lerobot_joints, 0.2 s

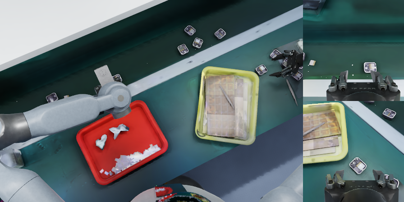R joints 18 34 -79 33 49 16 -73, 540 -513 57, 18 46 -87, 93 -35 0, 70. L joints 143 49 -95 -111 -148 -11 -71, 519 171 122, 47 17 -87, 34 -94 0, 56. Camera 123 40 1197, 28 -3 -96, -11 -99 0
{"right_j1.pos": 18.2, "right_j2.pos": 34.2, "right_j3.pos": -79.1, "right_j4.pos": 32.6, "right_j5.pos": 49.1, "right_j6.pos": 16.1, "right_j7.pos": -72.8, "right_grip.pos": 68, "left_j1.pos": 142.7, "left_j2.pos": 49.3, "left_j3.pos": -94.6, "left_j4.pos": -110.7, "left_j5.pos": -148.4, "left_j6.pos": -11.1, "left_j7.pos": -71.1, "left_grip.pos": 54}

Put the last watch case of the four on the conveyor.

{"right_j1.pos": 15.6, "right_j2.pos": 36.2, "right_j3.pos": -79.0, "right_j4.pos": 31.9, "right_j5.pos": 49.8, "right_j6.pos": 16.4, "right_j7.pos": -70.2, "right_grip.pos": 68, "left_j1.pos": 142.7, "left_j2.pos": 49.3, "left_j3.pos": -94.6, "left_j4.pos": -110.7, "left_j5.pos": -148.4, "left_j6.pos": -11.1, "left_j7.pos": -71.1, "left_grip.pos": 55}
